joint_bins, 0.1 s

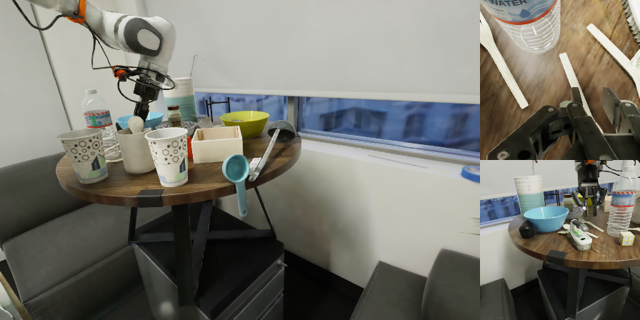R joints 37 14 -30 -103 21 93 30, 500 150 53, -38 20 -90, 47 88 0, 28. Camera 72 -587 246, 74 55 -37, 58 -81 -5

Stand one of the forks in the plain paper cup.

128 128 128 128 128 128 128 82
